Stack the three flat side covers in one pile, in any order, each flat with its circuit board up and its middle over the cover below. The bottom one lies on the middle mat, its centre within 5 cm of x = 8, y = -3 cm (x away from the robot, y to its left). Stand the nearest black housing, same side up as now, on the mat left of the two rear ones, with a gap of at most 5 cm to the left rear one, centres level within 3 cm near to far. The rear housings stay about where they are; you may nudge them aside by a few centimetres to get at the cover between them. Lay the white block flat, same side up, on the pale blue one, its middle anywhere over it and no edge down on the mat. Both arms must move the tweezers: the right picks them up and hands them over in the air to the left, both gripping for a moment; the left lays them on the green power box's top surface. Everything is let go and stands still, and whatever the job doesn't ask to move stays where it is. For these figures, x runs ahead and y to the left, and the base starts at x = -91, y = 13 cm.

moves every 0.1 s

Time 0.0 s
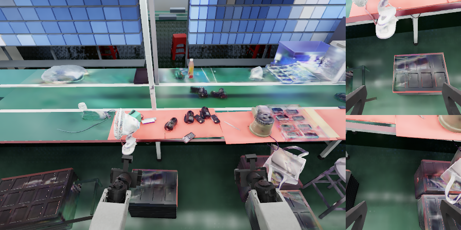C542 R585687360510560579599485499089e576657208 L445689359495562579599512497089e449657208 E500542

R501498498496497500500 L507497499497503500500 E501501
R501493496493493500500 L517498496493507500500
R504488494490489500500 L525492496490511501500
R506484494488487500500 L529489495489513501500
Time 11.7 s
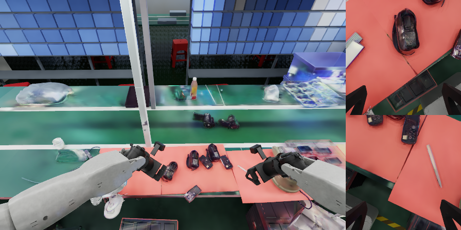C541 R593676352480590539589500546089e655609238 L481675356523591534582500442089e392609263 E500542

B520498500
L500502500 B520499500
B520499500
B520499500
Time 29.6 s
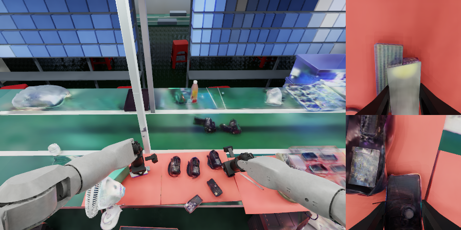C541 R575716382487591540595500530043e625616274 L455717376506600502526500403034e414609288 E500542

R501503499499500500460 L500503498500500500467
R501503499499500500460 L500503498500500500467
R500490500 L500494499
R500477500 L500485499
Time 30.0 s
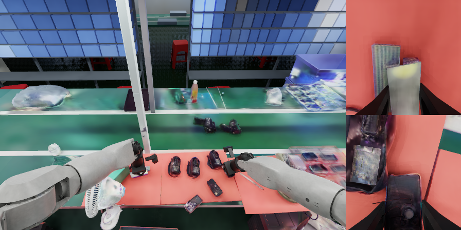C541 R575714381488591540595500531043e627615273 L455716374506600501525500403034e414608288 E500542

R495461495500499500490 L501478505
R492452490501498500490 L501474513501501501490
R474467474501494501490 L506482522501503500490
R462490458500491500490 L510494526501504500490e523506511
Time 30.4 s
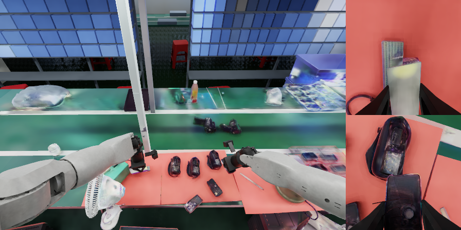C541 R569698376487590542594498534043e634611270 L455709378506600500523498403034e413605289 E500542

R455505449499491500490 L510504520502503500490e524511507
R451512444498490501490 L511509511
R466517459498493501490e500506495 L508508499
R478522475499496500490e496506500 L501505500
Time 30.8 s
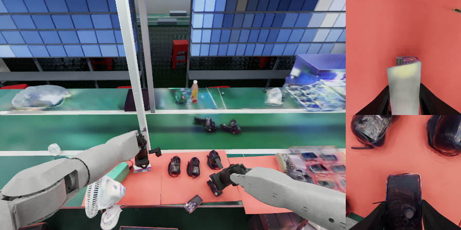C541 R552704356481591536589500545043e635614266 L459711382506600501521500402034e419607291 E500542

R492518494 L500501502
R497513503 L499500502
R499508503
R499505501
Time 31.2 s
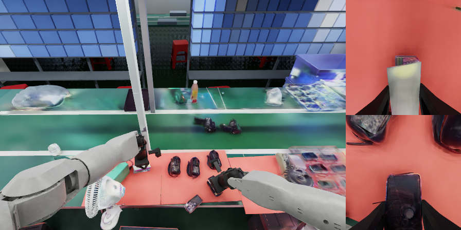C541 R552708356482591538589499545043e633615266 L459711382506600501521500402034e419608291 E500542

R499502500
R499502500
R499502500
R499502500
R499502500
hold
hold
L500502500
L500502500
L500502500
hold
L501502500
hold
L501502500
L501502500
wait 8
R499506501 L499507500499501501490
R499511503500501500490 L500513500
